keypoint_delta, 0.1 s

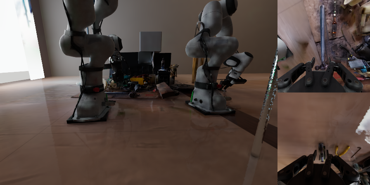R 802 230 1121, -6 85 52, -99 0 -12, 42. L -143 156 902, 14 99 -5, 32 0 95, 57. Camera 245, 0 23 97, 100 0 0

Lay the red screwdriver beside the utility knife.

R506456473487501499497500494 L500500500498500495501500504
